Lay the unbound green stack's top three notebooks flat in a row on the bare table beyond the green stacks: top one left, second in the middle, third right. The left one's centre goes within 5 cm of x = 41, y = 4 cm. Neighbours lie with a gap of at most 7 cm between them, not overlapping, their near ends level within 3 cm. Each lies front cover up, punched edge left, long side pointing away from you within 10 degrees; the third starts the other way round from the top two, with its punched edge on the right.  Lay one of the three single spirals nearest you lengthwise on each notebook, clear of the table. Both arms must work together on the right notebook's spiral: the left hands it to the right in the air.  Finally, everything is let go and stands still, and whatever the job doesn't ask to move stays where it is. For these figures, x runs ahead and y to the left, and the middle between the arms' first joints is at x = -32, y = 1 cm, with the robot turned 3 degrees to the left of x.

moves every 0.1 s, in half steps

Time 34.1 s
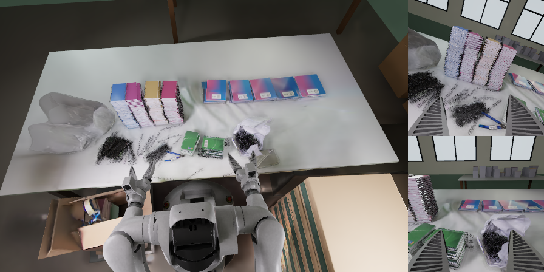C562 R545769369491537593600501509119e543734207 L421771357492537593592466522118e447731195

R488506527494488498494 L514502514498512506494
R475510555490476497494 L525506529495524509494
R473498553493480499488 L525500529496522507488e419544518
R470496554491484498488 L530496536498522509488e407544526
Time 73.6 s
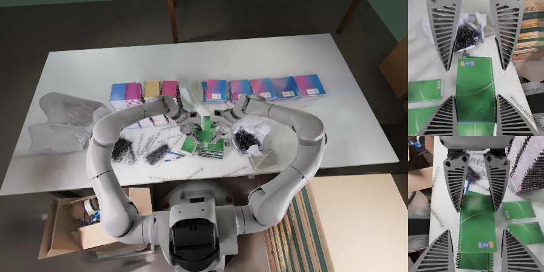C562 R509779401456590503507500600095e596675337 L494785400545589499499499400076e417664341

hold
hold
R499508502
R497516500500498500500
R496518502
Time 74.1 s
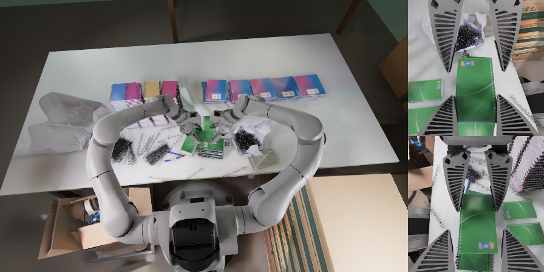C562 R509781400456590502506501600095e595676338 L494785400545589499499499400076e417664341

R497514503
R499512504
R499512504
R496514505502498501500
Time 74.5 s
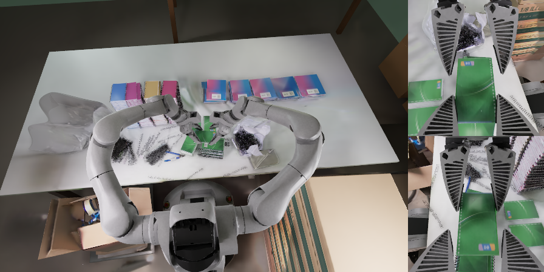C562 R508784401456590502506501600095e595677338 L494785400545589499499499400076e417664341

R497510503
R499504502500500500494
R500502503501500498494
R500500503501500498488
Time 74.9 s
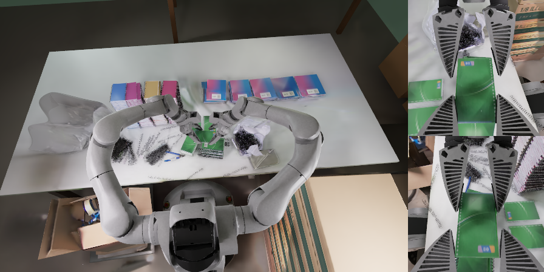C562 R508784401456590502505500600087e594678339 L494785400545589499499499400076e417664341

R502500501500502500488
R502500501500502500488
R502502501500502500488
R503502500500500500488
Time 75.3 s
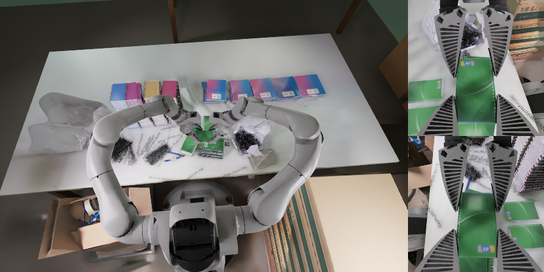C562 R508784401456590502505500600075e594678339 L494785400545589499499499400076e417664341

R503500500500500500488
R500500500500500500494
R500500500500500500494
R500500500500500500494
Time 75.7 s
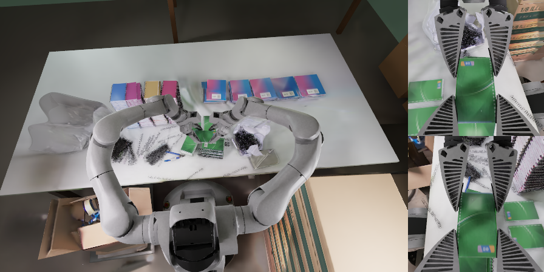C562 R508784401456590502505500600075e594678339 L494785400545589499499499400076e417664341

R500500500500500500504
hold
hold
L500500500500500500520
L500500500500500500520
